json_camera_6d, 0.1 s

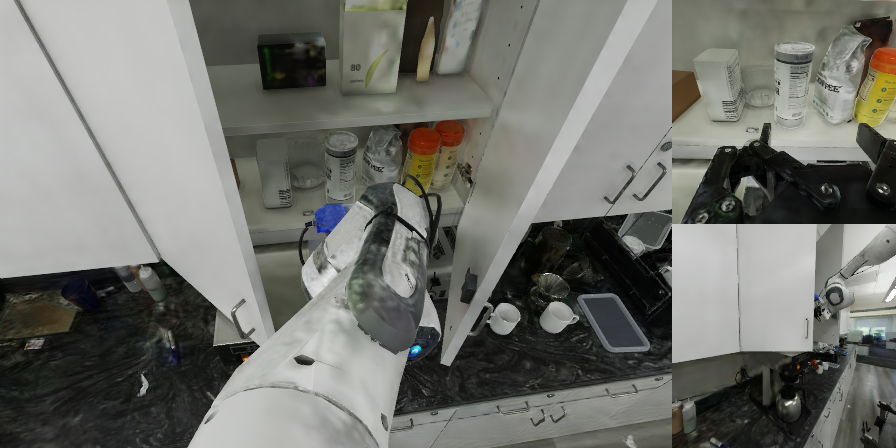R 49 -26 718, -12 -49 86, 99 -11 7, 88. Camera 1166, 0 -70 -72
{"arm": {"position": [0.049, -0.026, 0.718], "rotation": [-0.063, -0.864, -0.499, 0.991, -0.113, 0.071], "gripper": 0.088}}

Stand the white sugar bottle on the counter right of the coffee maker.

{"arm": {"position": [0.037, -0.061, 0.754], "rotation": [-0.061, -0.850, -0.523, 0.982, -0.146, 0.123], "gripper": 0.087}}
